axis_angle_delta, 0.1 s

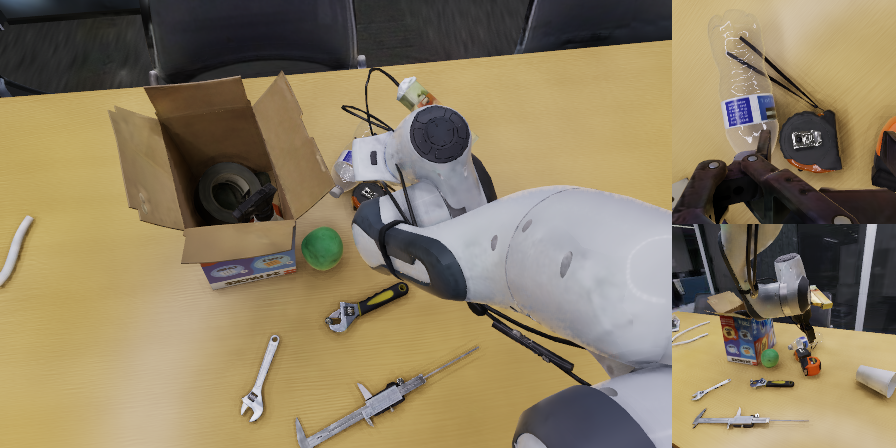R 739 92 126, 44 1 -90, -64 -69 -32, 82. Camera 259 229 866, 46 -3 -89, -7 -100 0

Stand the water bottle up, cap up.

position: 2.4 0.7 -0.7; rotation: -0.31 -0.17 0.93 5.3; gripper: 8.3
